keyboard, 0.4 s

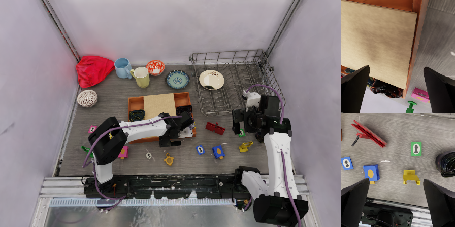R 306 784 382, -11 82 56, 98 0 19, 85. L -61 914 410, -6 93 37, 9 37 -92, 85. Camera 978, -2 87 50, 100 2 0

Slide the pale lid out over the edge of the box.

L> d1 f15
